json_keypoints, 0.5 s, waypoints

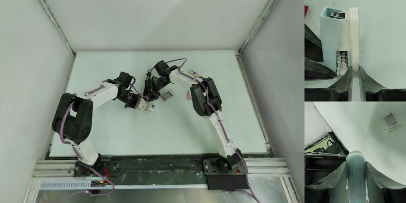R 351 80 54, -28 79 -55, -1 -57 -82, 28. L 310 103 57, -6 -64 -77, -89 38 -25, 9. Camera -104 35 867, 48 0 -88, -1 -100 -1
{"right": {"points": [384.8, -15.0, 119.8, 351.8, 93.4, 73.8, 351.2, 66.3, 34.8]}, "left": {"points": [316.7, 179.5, 149.2, 297.2, 108.6, 53.3, 322.8, 97.7, 60.4]}}

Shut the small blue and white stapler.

{"right": {"points": [385.3, -15.7, 119.8, 352.5, 102.5, 87.8, 351.4, 55.9, 20.8]}, "left": {"points": [314.6, 180.7, 148.3, 299.5, 107.5, 53.9, 317.4, 100.0, 58.9]}}
